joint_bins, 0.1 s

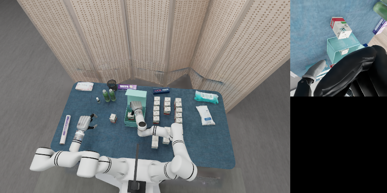R joints 74 -121 58 -79 173 -68 94, 442 106 172, -12 59 -79, 98 20 0, 56, tips -23 90 129, -32 141 135, -30 88 80, -45 93 66, -61 88 57. L joints -1 -67 -4 -96 92 83 1, 314 354 214, 40 -59 -70, 90 11 42, 49, tips -4 85 133, 11 131 144, 18 90 83, 33 90 74, 51 91 69. Camera -86 -44 1317, 50 4 -86, 7 -100 0

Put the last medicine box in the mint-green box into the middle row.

126 123 124 138 120 137 135 158 128 128 128 128 128 128 128 128 128 128 128 128 128 128 128 128 128 128 128 128 128 128 136 128 128 128 128 128 128 128 128 128 128 128 128 128 128 128
